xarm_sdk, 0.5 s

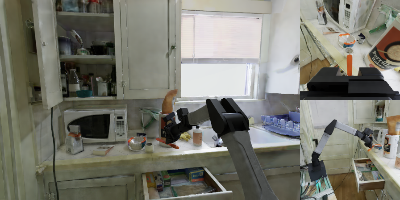R 570 -126 97, 81 24 -53, 36 -92 14, 12. Camera -98 402 449, 85 -51 -11, -52 -85 -1
arm.set_servo_cartesian([570.2, -125.8, 97.4, 164.8, -56.5, 34.3])
arm.set_gripper_position(132)

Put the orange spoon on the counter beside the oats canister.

arm.set_servo_cartesian([638.6, -143.0, 86.2, 165.5, -57.4, 26.3])
arm.set_gripper_position(0)
